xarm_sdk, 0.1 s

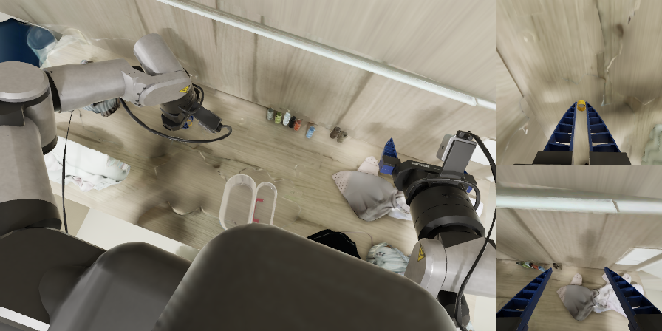R 432 -222 256, 80 11 -59, 14 -99 -1, 102. L 391 305 38, 0 0 -100, -99 12 0, 16. Camera 120 20 906, 24 9 -97, 36 -93 0
right.set_servo_cartesian([432.4, -221.6, 255.9, -179.2, -54.0, 7.1])
right.set_gripper_position(850)
left.set_servo_cartesian([390.7, 304.7, 38.2, 180.0, 0.1, -97.1])
left.set_gripper_position(135)

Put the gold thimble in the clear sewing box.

left.set_servo_cartesian([391.6, 303.9, 40.5, 180.0, 0.1, -96.9])
left.set_gripper_position(0)
